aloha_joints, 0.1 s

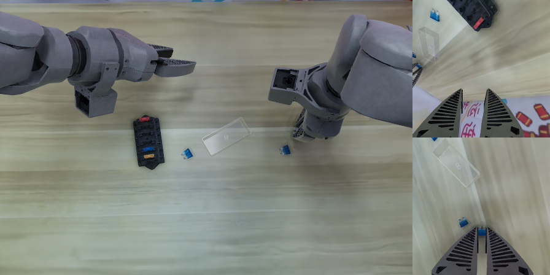R joints 11 -67 -115 -104 32 -57 51, 216 -361 22, 0 1 -100, 90 -44 -1, 17. L joints 8 19 86 -65 91 -46 7, 375 -145 95, 24 -62 -74, 74 62 -28, 50. Base. Camera 35 -121 786, 25 -7 -96, -19 -98 2
[0.132, 0.335, 1.500, -1.141, 1.584, -0.808, 0.130, 0.42, 0.193, -1.173, -2.006, -1.813, 0.553, -0.990, 0.897, 0.14, 0.000, 0.000, 0.000]

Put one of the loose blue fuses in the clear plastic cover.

[0.132, 0.335, 1.500, -1.141, 1.584, -0.808, 0.130, 0.43, 0.222, -1.151, -2.027, -1.828, 0.501, -0.950, 0.947, 0.12, 0.000, 0.000, 0.000]
